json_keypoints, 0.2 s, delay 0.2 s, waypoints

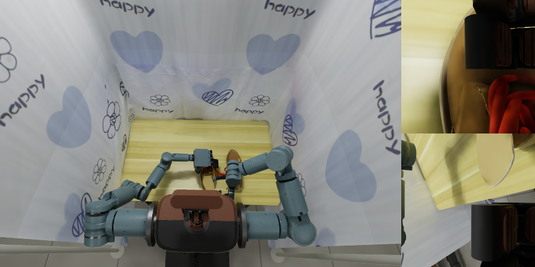R 223 -96 140, 23 94 -24, 69 1 72, 123, tips -77 -50 122, -116 -189 105, -90 -200 102, -14 -82 62, 6 -92 53. L 383 -44 46, 10 17 -98, 43 -90 -11, 87, tips -69 60 115, -92 161 115, -68 172 112, -12 82 61, 8 92 53. Camera -93 -13 1360, 48 0 -88, 2 -100 1
{"right": {"points": [194.8, -209.4, 168.5, 173.2, -97.1, 88.4, 271.9, -95.3, 191.6], "thumb": [-77.0, -49.7, 121.7], "index": [-115.6, -188.9, 104.7], "middle": [-89.8, -199.8, 101.7], "ring": [-14.1, -81.5, 61.6], "little": [5.5, -91.6, 52.8]}, "left": {"points": [372.0, -63.6, 164.1, 406.5, -91.7, 40.5, 360.5, 4.2, 52.2], "thumb": [-69.5, 60.3, 114.5], "index": [-92.3, 161.2, 114.5], "middle": [-68.0, 172.5, 112.0], "ring": [-12.1, 82.5, 60.9], "little": [8.3, 91.5, 52.6]}}

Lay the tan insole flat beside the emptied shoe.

{"right": {"points": [202.7, -194.7, 143.1, 180.3, -77.3, 88.1, 255.0, -76.2, 165.7], "thumb": [-75.0, -60.7, 116.8], "index": [-98.2, -159.5, 117.4], "middle": [-73.8, -170.6, 114.3]}, "left": {"points": [371.8, -63.2, 164.3, 398.4, -74.8, 42.7, 368.5, -12.2, 50.3], "thumb": [-69.4, 60.5, 114.5], "index": [-92.6, 161.7, 114.4], "middle": [-68.3, 173.1, 111.8], "little": [8.3, 91.9, 53.7]}}
